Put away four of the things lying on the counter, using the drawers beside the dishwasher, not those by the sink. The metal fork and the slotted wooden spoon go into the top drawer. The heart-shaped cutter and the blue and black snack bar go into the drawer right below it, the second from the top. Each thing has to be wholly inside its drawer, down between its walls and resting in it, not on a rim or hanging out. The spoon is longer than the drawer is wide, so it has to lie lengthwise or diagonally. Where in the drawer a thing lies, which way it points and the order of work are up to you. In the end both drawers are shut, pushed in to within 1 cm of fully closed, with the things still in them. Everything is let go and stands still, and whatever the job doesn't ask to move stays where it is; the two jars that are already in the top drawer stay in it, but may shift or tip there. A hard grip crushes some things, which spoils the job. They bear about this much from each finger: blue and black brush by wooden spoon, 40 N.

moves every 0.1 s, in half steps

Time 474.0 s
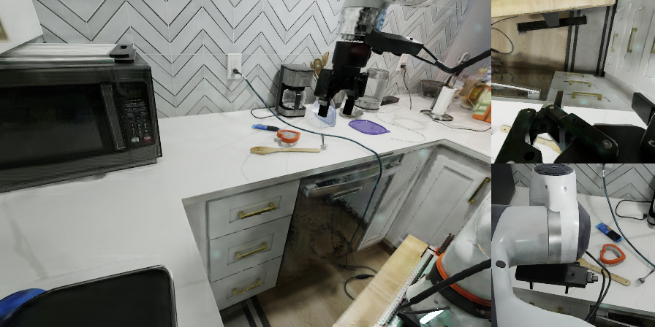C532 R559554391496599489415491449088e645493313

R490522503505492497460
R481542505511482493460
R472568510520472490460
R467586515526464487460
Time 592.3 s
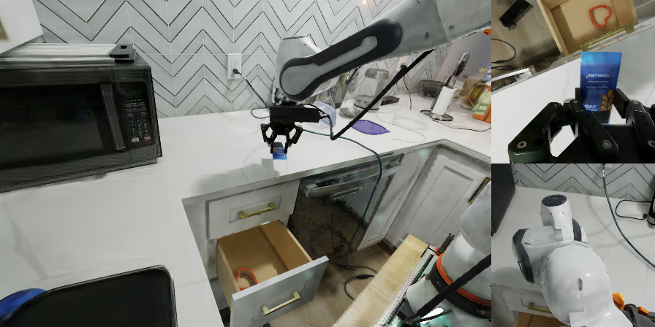C532 R535603431501600502400501498046e615495350

R521500401502474506490
R520498418503480505490
R519498416503480503490
R520498414503478503490
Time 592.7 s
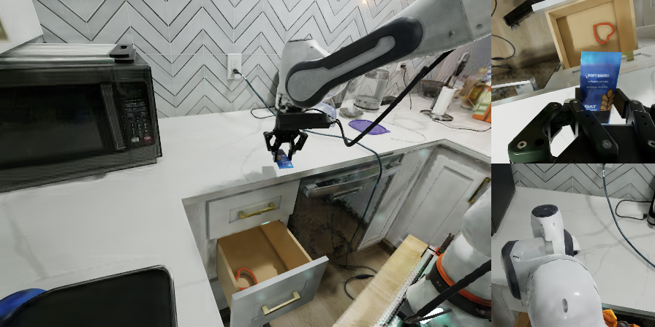C532 R537603418502600501401502485046e618492341

R518498406502474506490
R516498421502478506490
R518504421503478505490
R520512418503478505490
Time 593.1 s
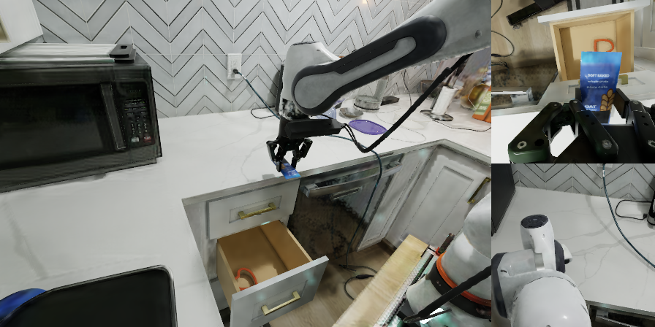C532 R539604406502600499404502472046e621491333

R519518410502476506490
R516516429503482505490
R513536447504486507490
R511556462504490507490
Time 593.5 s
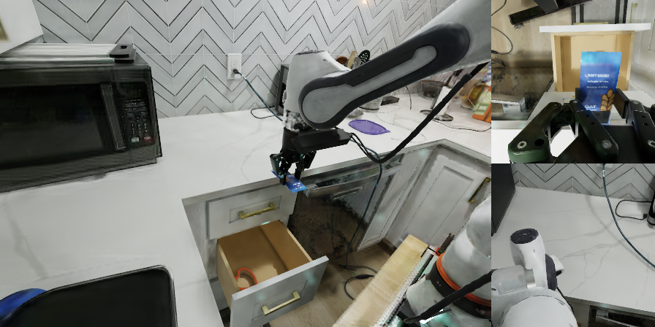C532 R540607396503600499408502462046e624491328

R509578464502490508490
R505566474502494506490
R500574484502498506490
R495580495502500506490
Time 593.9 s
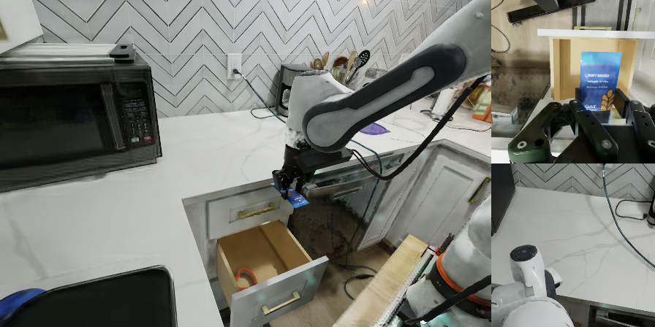C532 R542618391502600499410502457046e623491330

R494594500502502506490
R495582503
R495586505
R496588507
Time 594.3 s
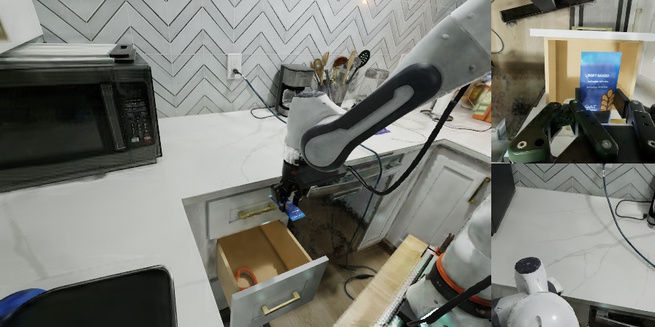C532 R542630390501600498410500456046e618492337

R496596509505504503490
R498582509505504503490
R496586509503506503490
R497588511503506503490
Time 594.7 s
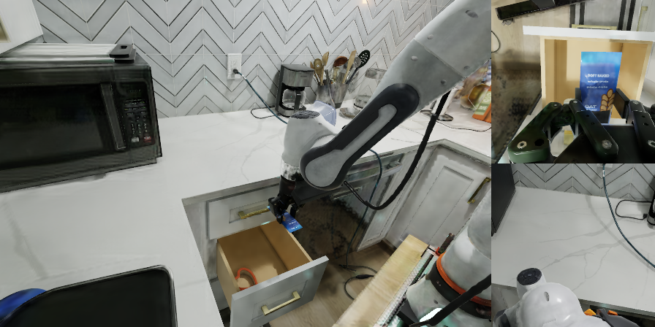C532 R542642390501600498410500456046e612495346

R497598513503506503490
R497582511503506503490
R494586510503506503490
R490590509503506503490
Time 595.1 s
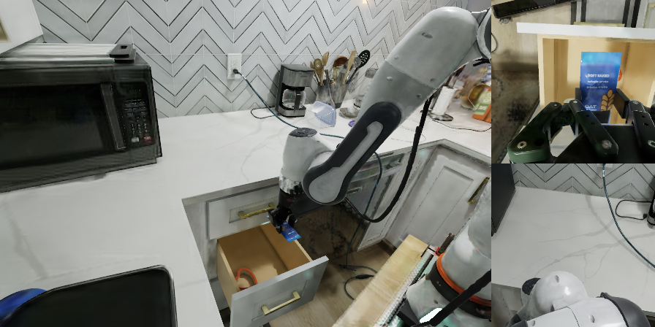C532 R543654391501600499410501456046e606499356

R486596508503506503490
R485582506503506503490
R485586506502506501490
R484590510503506503490
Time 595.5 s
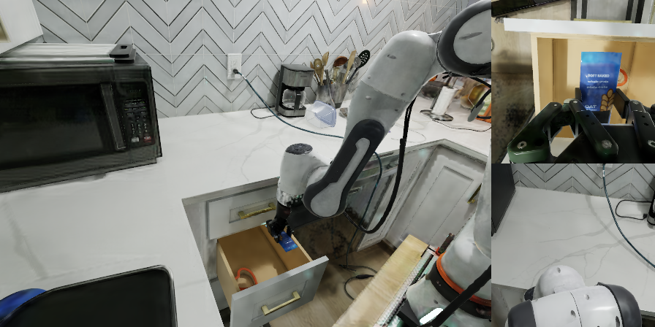C532 R543666391501600499410501456046e599506364

R485598512503506503490
R486584510503504503490
R488588509
R488592509
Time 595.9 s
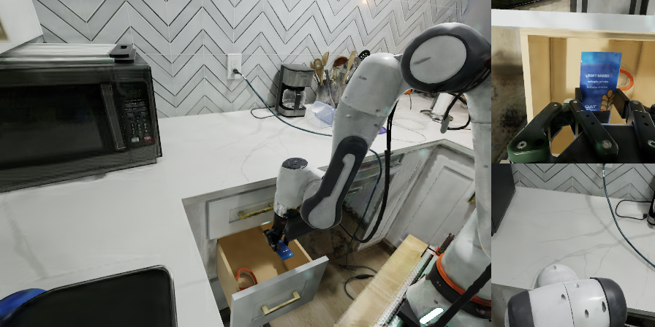C532 R542679392501600498410501456046e590515370

R488600509503504503490
R490584509503504503490
R490588509503504503490
R490590509503504503490
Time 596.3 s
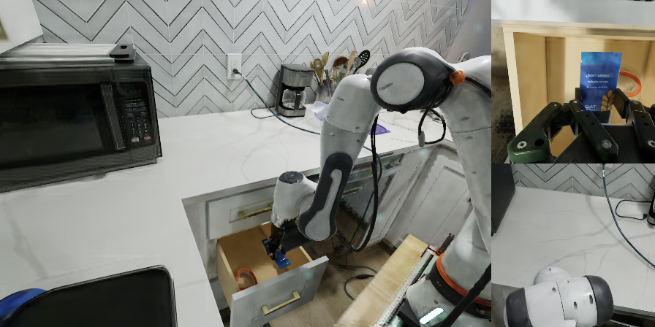C532 R542691392501600498410500456046e582525374

R490598511503504503490
R492576508503504503490
R490580511505504503490
R490584515505504503490
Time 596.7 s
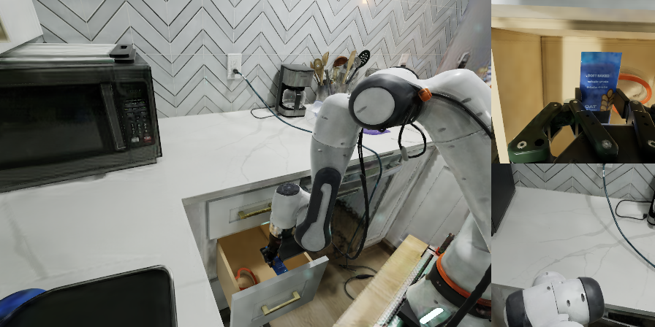C532 R541703393502600498410500457046e577535377

R490574515505504503490
R485578523505504503490
R482580532505504503490
R481588538505504503490
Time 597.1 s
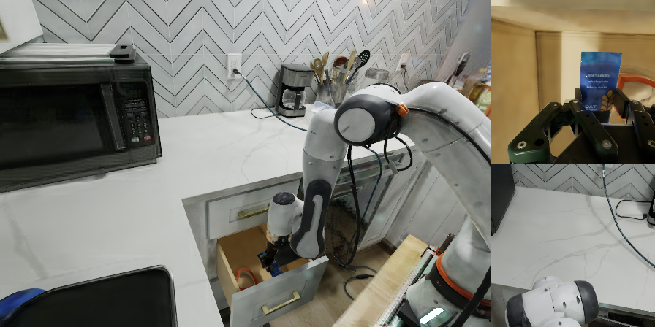C532 R540713395502600498410501457046e573545379

R480596541503504505490
R484598533503504503490
R487592528503504503490
R490580523
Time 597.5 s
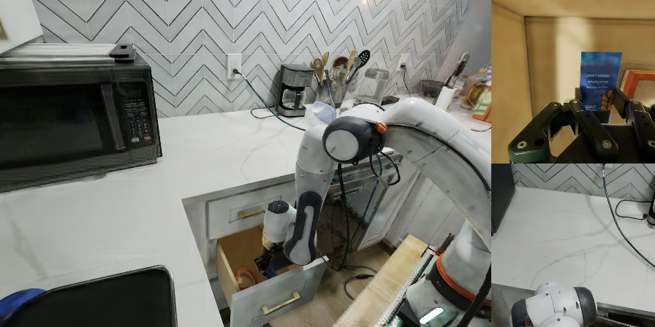C532 R538726398502600498410501457046e570557381

R493566519
R494546516
R494536518
R496528518
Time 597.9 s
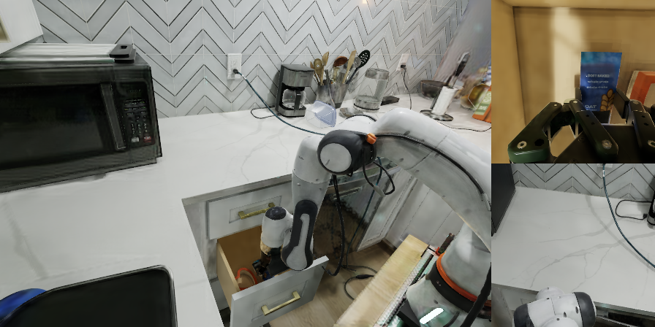C532 R537733400502600499410501457046e570565382

R498526517
R500524515
R499524513
R501524512
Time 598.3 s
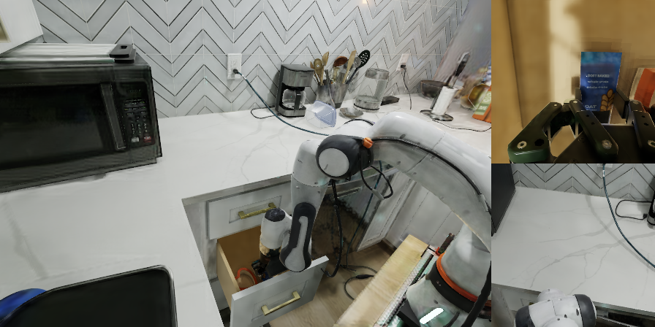C532 R536736401501600499409501458046e570568383

R501522510
R503518510
R502512508
R504506507
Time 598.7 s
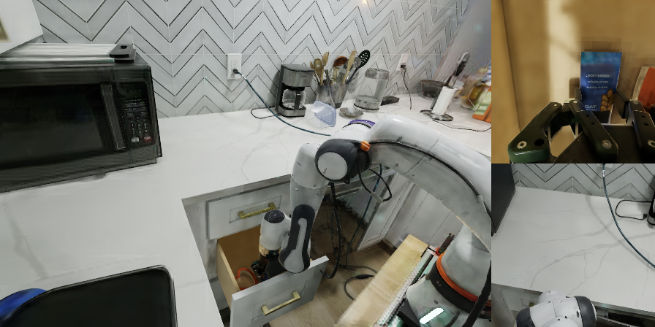C532 R536738402501600499409501458046e570570383

R503504505
R505502505
R505502503
R503502503
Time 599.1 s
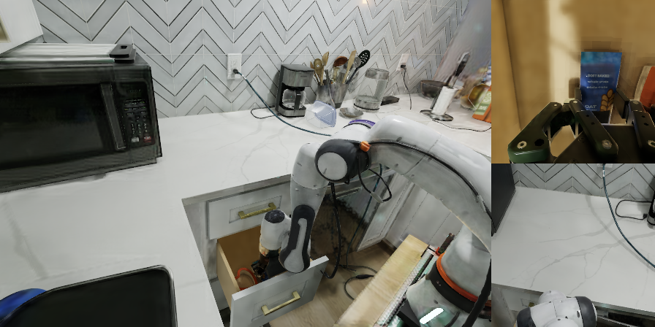C532 R536738402501600499409501458046e570570383

hold
hold
hold
hold
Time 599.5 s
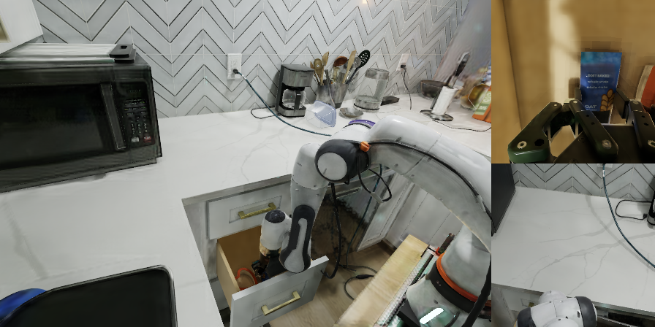C532 R536738402501600500409501459046e570571383

hold
hold
hold
R499500498500500500516
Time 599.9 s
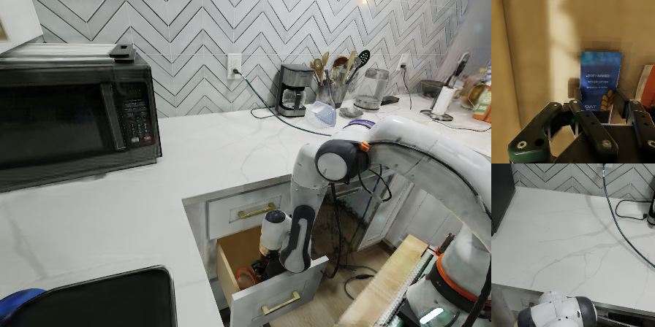C532 R536738402500600500409500459046e570571383

R499500498500500500516
R499500498500500500516
R499500498500500500510
R506468490
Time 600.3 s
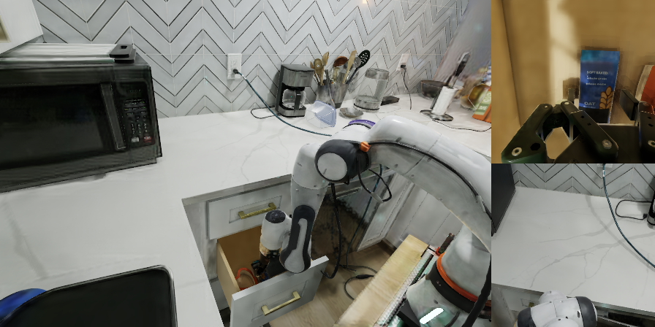C532 R536738402500600500409500459062e570570383

R509436481
R513404478
R516378475
R521370472
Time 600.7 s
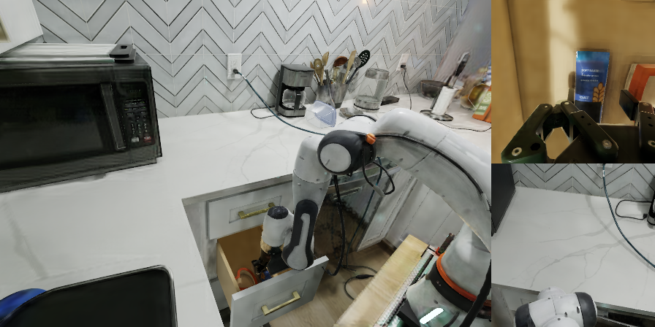C532 R536730401498600500409498458062e570563382

R526372466
R532382458
R535388453
R533378460
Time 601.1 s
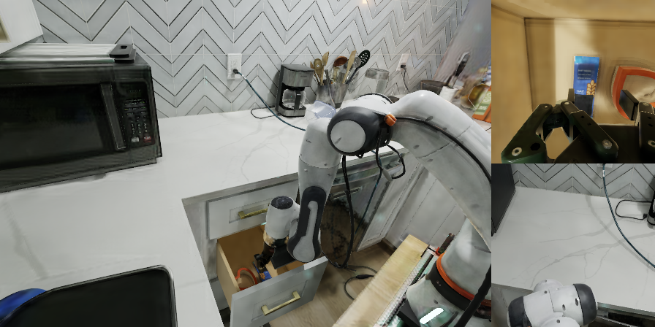C532 R537716397499600499410499457062e572548379

R529364468
R524344473
R524330473
R520320459501502496500
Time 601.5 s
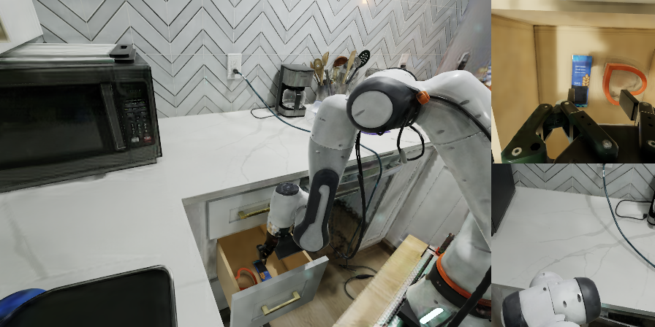C532 R537698395498600501410498457062e577532375

R523362463
R523362455501500496500
R513392439505498495460
R500410423509494495460
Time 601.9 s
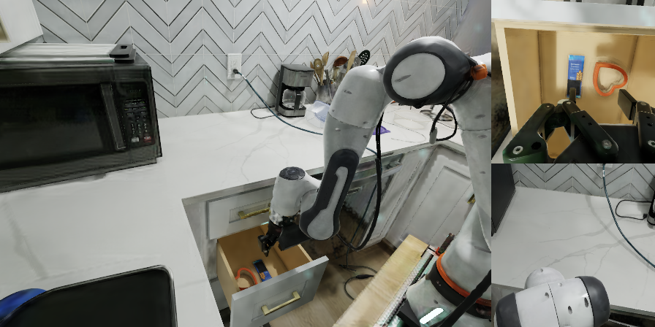C532 R537683390497600502410498456059e584518368

R489424412514492496460
R496446431512492497460
R490462432516492498465
R487474435518490499475
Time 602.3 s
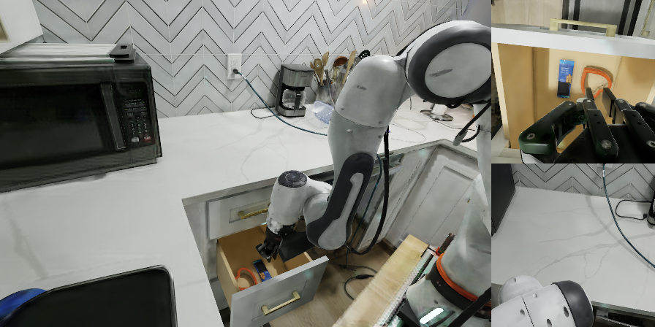C532 R533675379497600507413501451019e583512355

R476480426521488501485
R479484435515490502494
R474486433515490502500
R472488435518490504500
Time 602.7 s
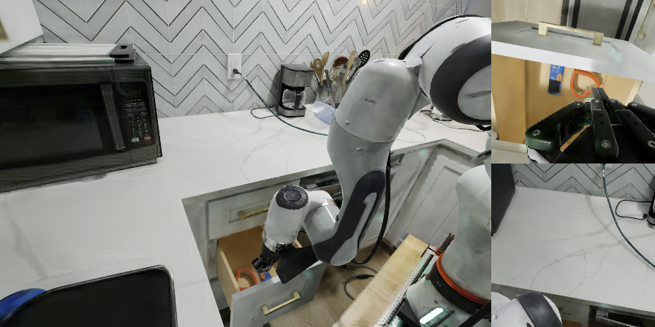C532 R528674367495598517417506445003e578512339

R467492430520488505500e486508377
R474496441516490504496
R472502435517490502514
R469502438518490504500
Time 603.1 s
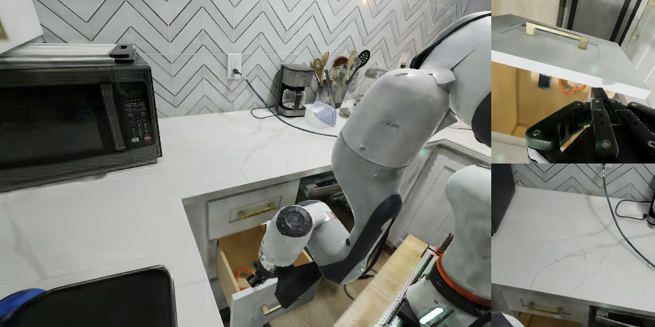C532 R523673357492597523421508440003e577512325

R460502434522488504500
R465502447518490504491
R464522450522486504486
R466540457528484503489
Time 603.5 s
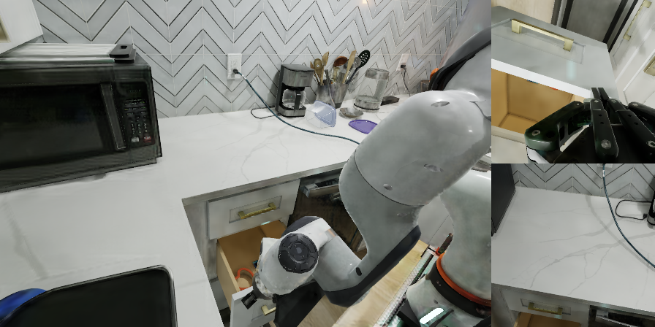C532 R518673346488594531426512434004e578517308

R466546466530484504500
R469568477531482506500
R475584492531480506500
R479586508529480507496
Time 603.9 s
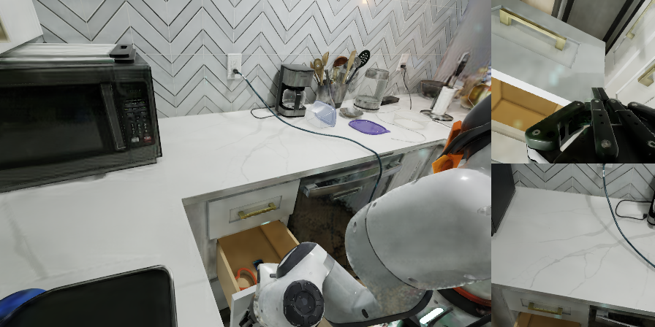C532 R516682340483589542432520429003e577529290

R478574525524484506514
R472560536520488507500
R468536544514494505500
R467520546507498504491
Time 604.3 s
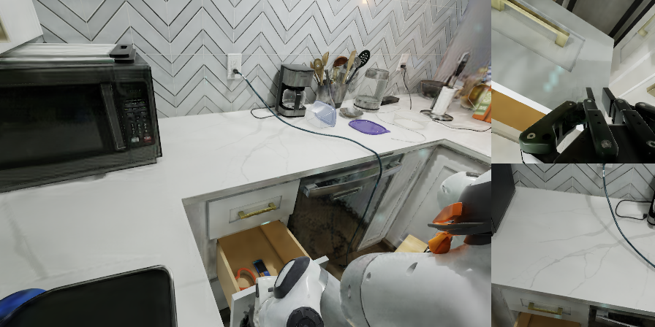C532 R514691344479585549437526427016e575544280

R466508544503500505485
R470502543501502504489
R470502549
R468502558
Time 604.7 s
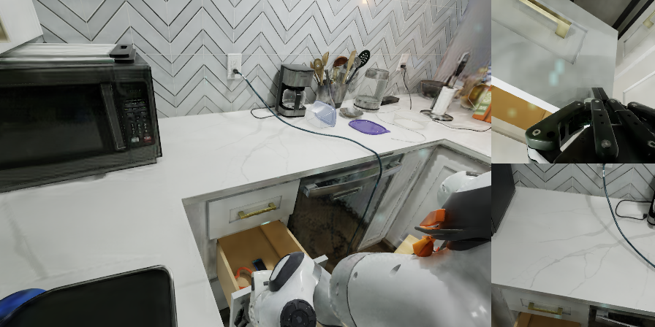C532 R511691349477584549436525427003e573547282

R459502579
R452500598
R459500586
R454500593
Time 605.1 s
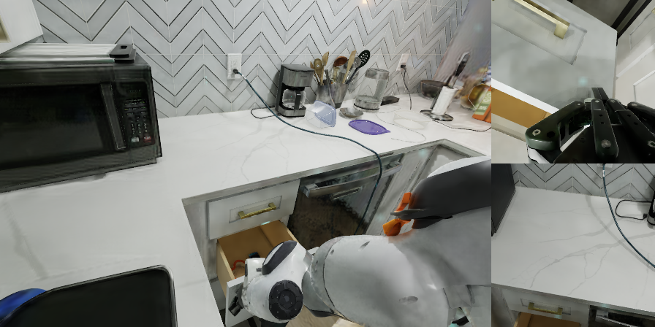C532 R506691359478584549435524428003e568549288

R455500595
R452500600
R460500581
R459500586
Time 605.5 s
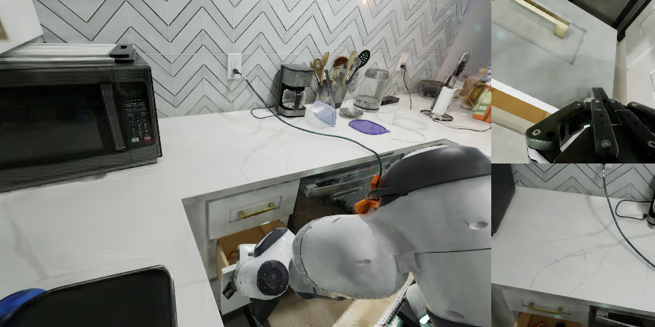C532 R501691370477584549435524428003e562550296

R458502590
R453502595
R461502579
R459502586
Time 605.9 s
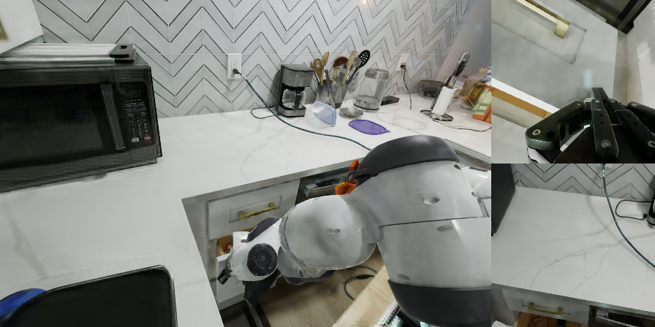C532 R496691381477584549435525428003e558552305

R458502584
R460502581
R462504576
R472504557
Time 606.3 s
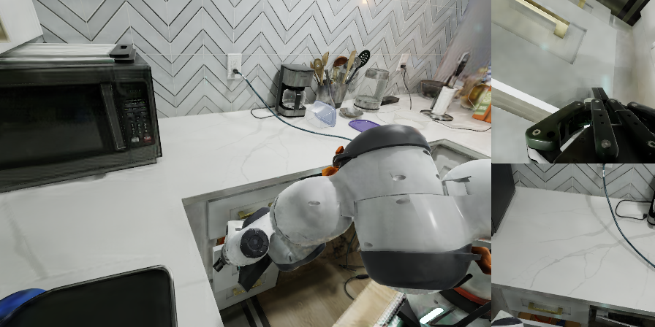C532 R492691391476584548435524428003e555553314

R476504548
R480504541
R481504536
R482504534
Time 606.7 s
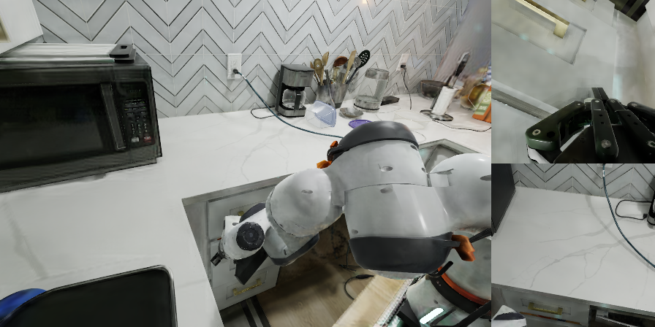C532 R489691395476584549435524428003e554553319

R484502533
R484502533
R484502533
R484502533
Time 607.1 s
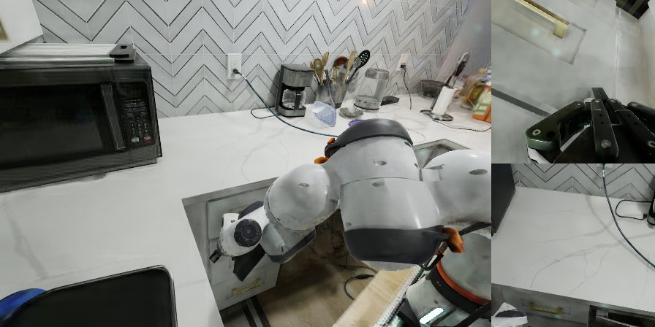C532 R488691398476584549435524428003e554554322

R485500531
R488500526
R491500521
R494500516
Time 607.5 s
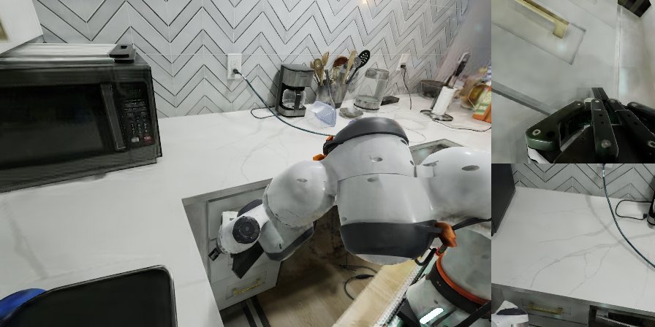C532 R487691400476584549435524427003e553554324

R493500514
R495500512
R496500509
R499498504
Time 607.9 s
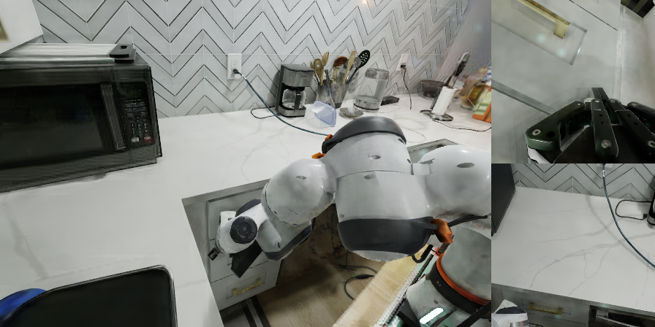C532 R487692401477584549436525427003e553554325

R499496504
R499496504
R499496504
R499496504
R499496504
R499494504
R499494504
R499494504
R499494504
R511488478
R523482453
R540470431500500500540
